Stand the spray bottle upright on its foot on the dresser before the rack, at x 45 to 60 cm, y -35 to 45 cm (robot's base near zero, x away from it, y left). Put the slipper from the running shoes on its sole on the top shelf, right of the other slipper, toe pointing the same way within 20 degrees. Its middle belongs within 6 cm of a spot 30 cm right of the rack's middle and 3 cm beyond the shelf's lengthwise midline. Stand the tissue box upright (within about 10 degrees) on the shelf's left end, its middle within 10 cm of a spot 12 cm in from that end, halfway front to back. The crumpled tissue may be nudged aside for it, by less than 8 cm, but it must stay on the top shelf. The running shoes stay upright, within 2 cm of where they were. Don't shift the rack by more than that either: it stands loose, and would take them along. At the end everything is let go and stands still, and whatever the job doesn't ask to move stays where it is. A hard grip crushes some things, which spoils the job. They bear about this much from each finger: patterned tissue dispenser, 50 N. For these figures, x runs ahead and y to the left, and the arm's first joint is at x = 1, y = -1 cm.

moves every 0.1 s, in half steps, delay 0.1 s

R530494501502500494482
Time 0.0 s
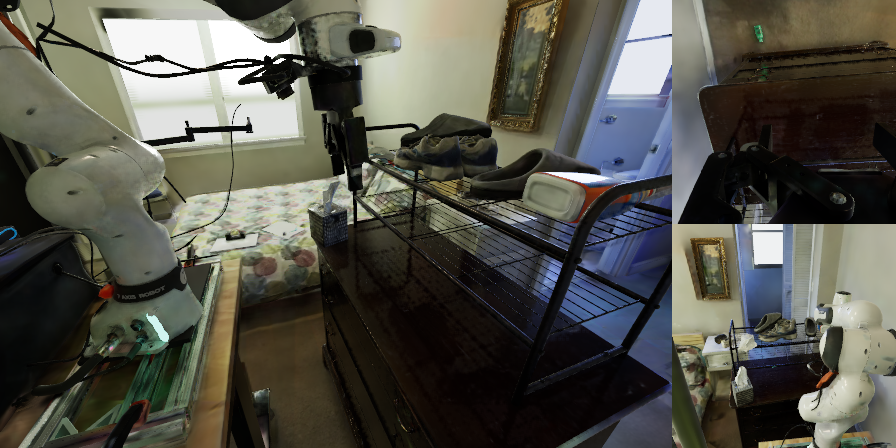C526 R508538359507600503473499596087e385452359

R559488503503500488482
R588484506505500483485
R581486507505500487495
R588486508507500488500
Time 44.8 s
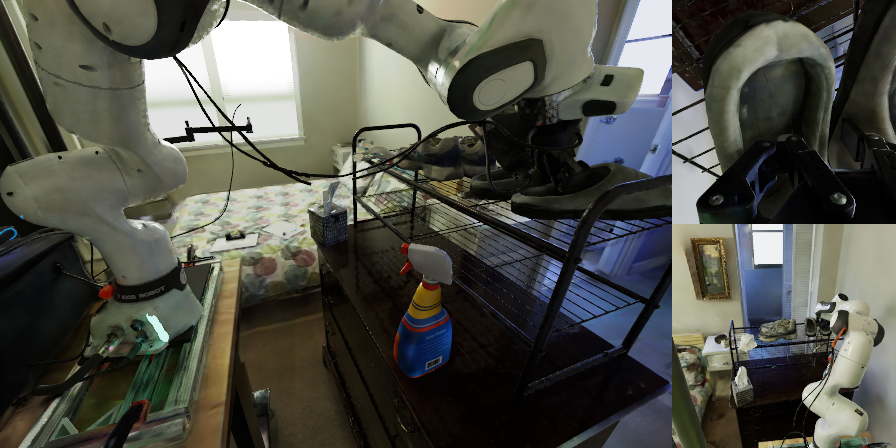C526 R606548374547583530496468595040e459474346

R499494497
R498494499
R498494499
R482466491
R465436479
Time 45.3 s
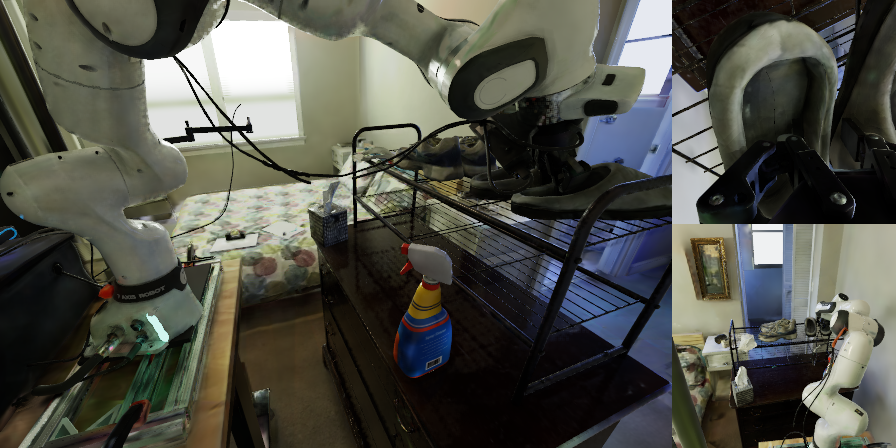C526 R606548373547583530496468595040e458473346

R443410492497506503500
R424394512494510509500
R416410546489516515500
R417434572487522521500
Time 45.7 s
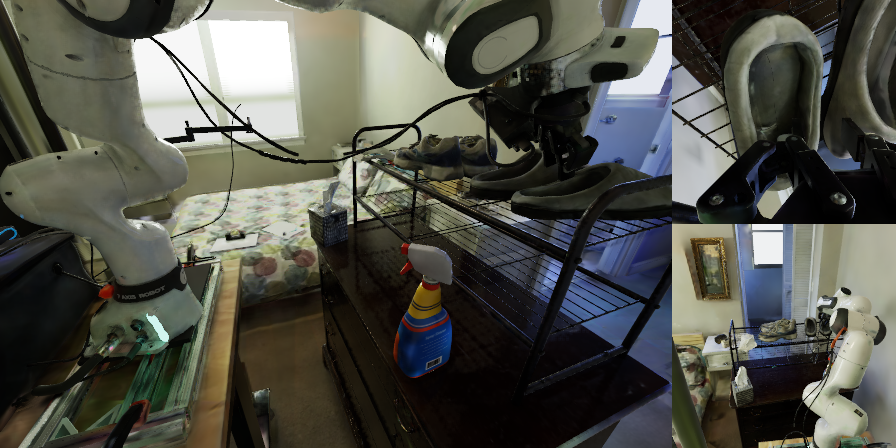C526 R602536371546584528499468595040e454469348

R425454584485524522500
R444476559487520516500
R450482553485520515500
R450484549485522515500
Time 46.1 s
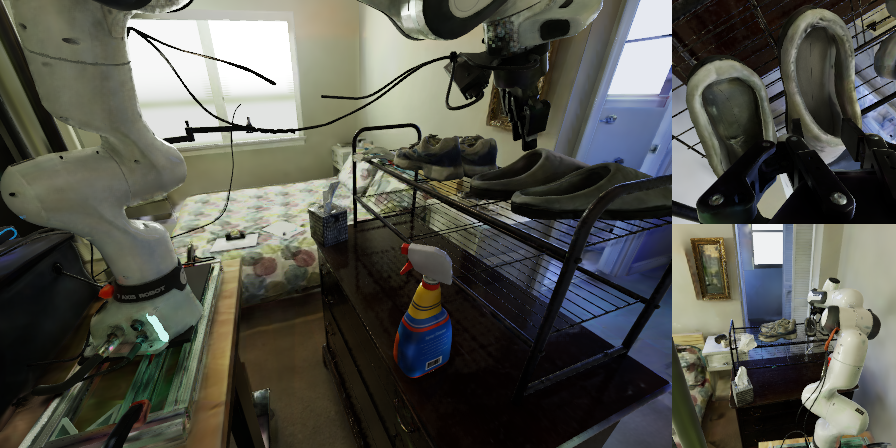C526 R592528384539589521510473596040e448462357

R448480559484524517500
R459478552488520513500
R458476556488518513500
R453478557488518513500
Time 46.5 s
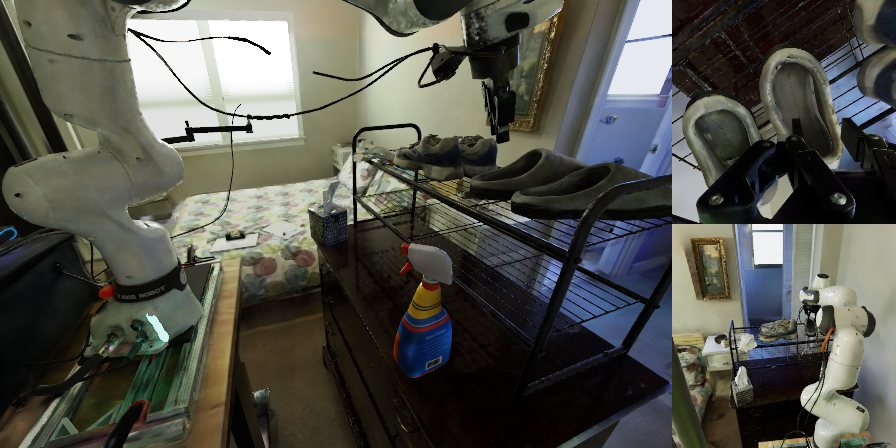C526 R585526393533594513521480596040e446461362

R448482563488518513500
R459486552490514509500
R455490553491514507500
R448496552491512505500
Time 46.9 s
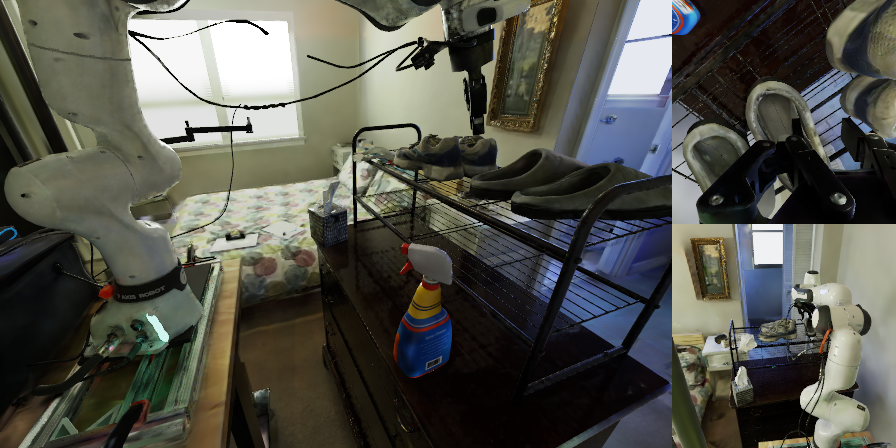C526 R578524402526596507529485594040e444460366

R442500558491512507500
R449502546491510505500
R442508548492510503500
R435514547493508501500
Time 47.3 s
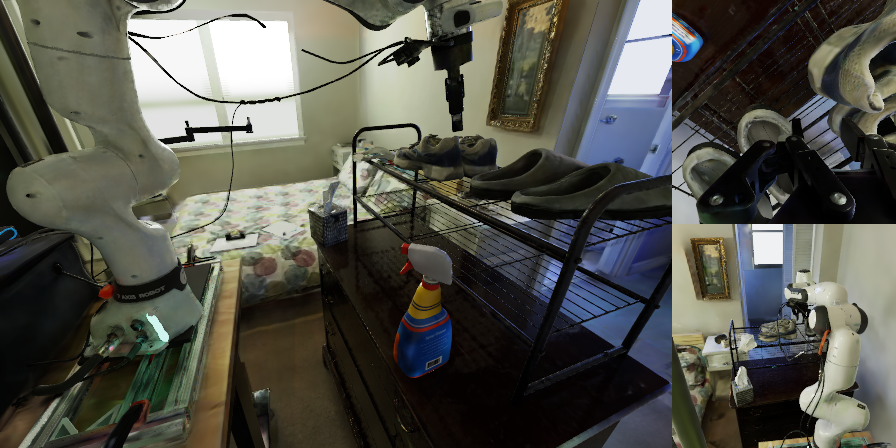C526 R571523411522597504534489593040e442459369

R427520552493508501500
R435518543493506501500
R431518547493506501500
R428520550493506501500
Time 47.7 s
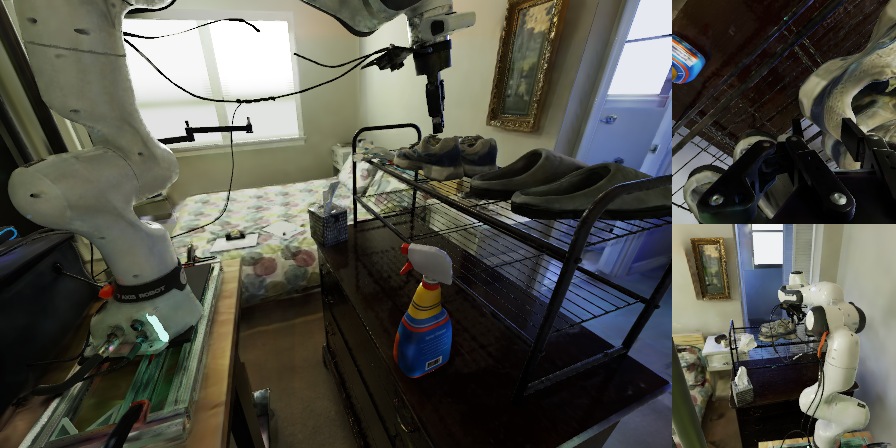C526 R563525418520598501537491592040e439457371

R420522558495506502500
R434518546496506500500
R431518547496506500500
R428518550496506500500
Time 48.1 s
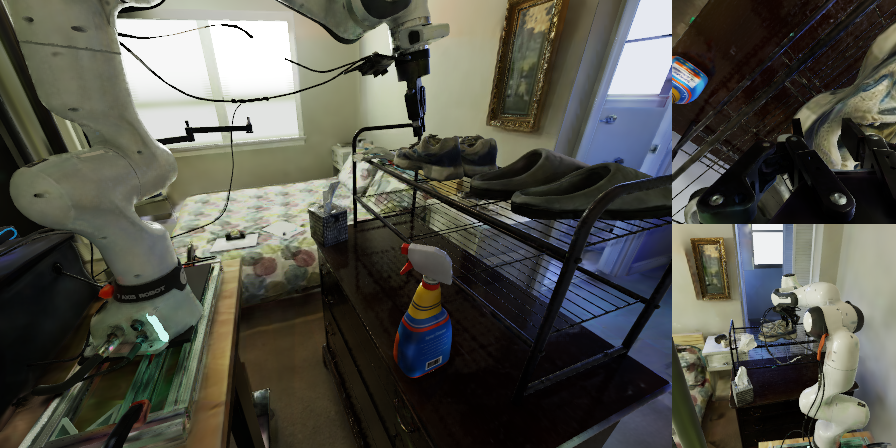C526 R554528426518598499539494592040e435455373

R420522558497506503500
R430518549497506501500
R429520551497506501500
R427522552497508501500
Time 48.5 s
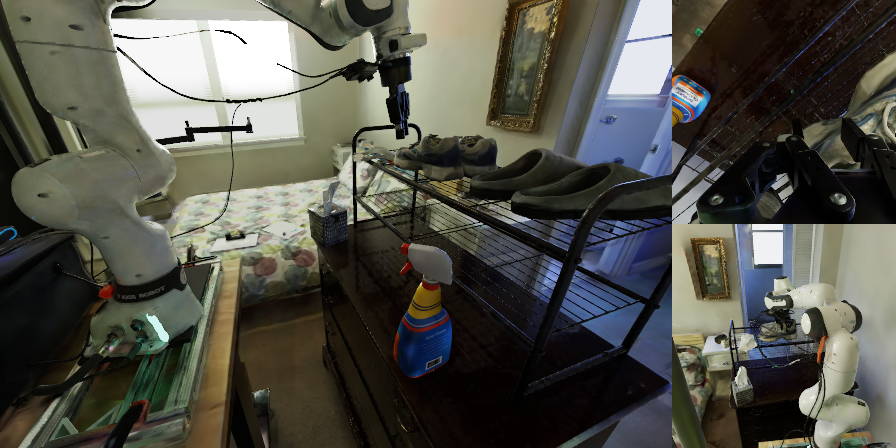C526 R545530433516599497541496591040e431454375

R419526560496508500500
R432522550498506499500
R432526550496506498500
R432528550495508496500
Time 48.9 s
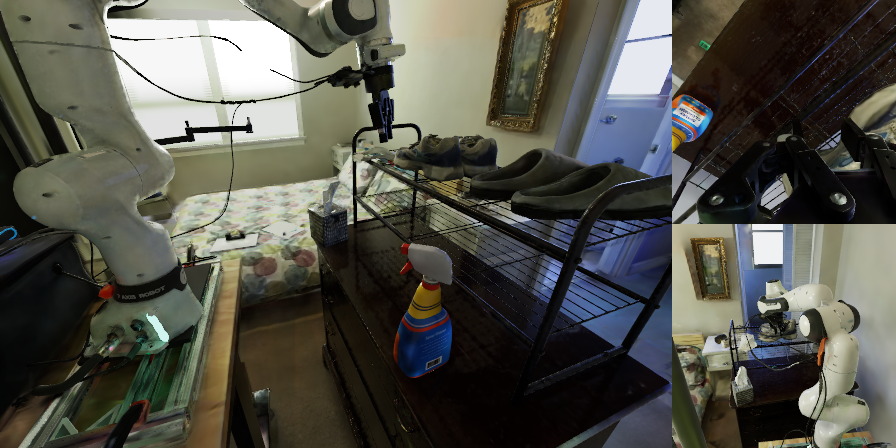C526 R536533442515599495544498590040e428453377

R427532557495508496500
R440528547495506496500
R442530546494508493500
R444532546493508491500
